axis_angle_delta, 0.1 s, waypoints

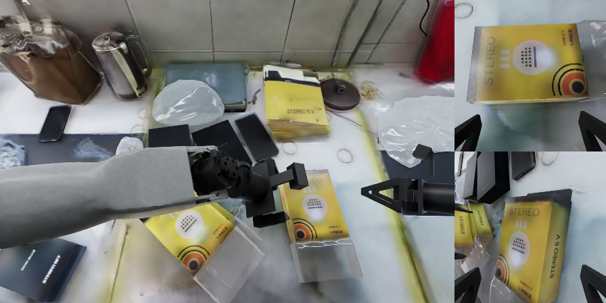R 436 -426 131, 32 73 -60, 22 -67 -71, 89. L 423 -217 126, 4 -67 -74, -100 -6 0, 90. Camera 254 -105 639, 49 2 -87, 1 -100 -1

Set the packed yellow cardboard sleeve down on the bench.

done
